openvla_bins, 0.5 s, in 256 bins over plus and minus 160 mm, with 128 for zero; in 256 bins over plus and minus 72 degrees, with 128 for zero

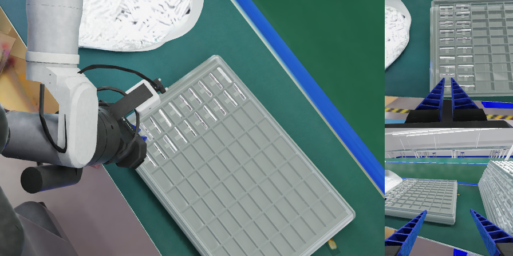R 54 281 901, 64 -59 50, 74 65 -18, 103. L -92 11 1060, 39 -4 92, 62 75 -23, 17. Camera 1105, 0 -30 -96

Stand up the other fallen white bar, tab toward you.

128 128 128 128 128 128 255 125 117 73 124 123 130 179
